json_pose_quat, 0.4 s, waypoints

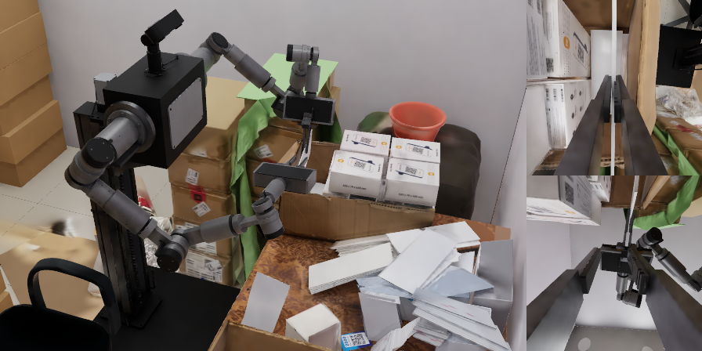R 436 38 315, 2 99 -15, -100 1 -7, 29. L 402 216 240, 2 -28 -96, -99 -11 1, 3. Camera 872 -1473 1331, -28 78 -56, 94 34 0
{"right": {"position": [0.436, 0.038, 0.315], "rotation": [0.483, -0.548, 0.523, 0.439], "gripper": 0.029}, "left": {"position": [0.402, 0.216, 0.240], "rotation": [0.100, 0.739, -0.658, 0.101], "gripper": 0.003}}

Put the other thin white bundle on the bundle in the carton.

{"right": {"position": [0.448, 0.029, 0.298], "rotation": [0.476, -0.579, 0.555, 0.361], "gripper": 0.013}, "left": {"position": [0.400, 0.216, 0.214], "rotation": [0.090, 0.732, -0.667, 0.108], "gripper": 0.000}}
